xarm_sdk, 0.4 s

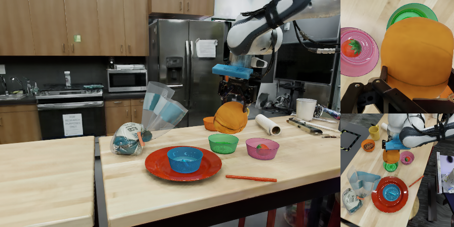R 504 -69 166, 11 0 -99, 97 21 11, 82. Camera -63 645 373, 79 -57 -24, -59 -81 -1
arm.set_servo_cartesian([504.1, -69.4, 166.3, 173.9, 1.5, 102.1])
arm.set_gripper_position(797)

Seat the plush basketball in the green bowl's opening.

arm.set_servo_cartesian([503.8, -36.4, 149.6, 174.3, 0.7, 100.4])
arm.set_gripper_position(580)
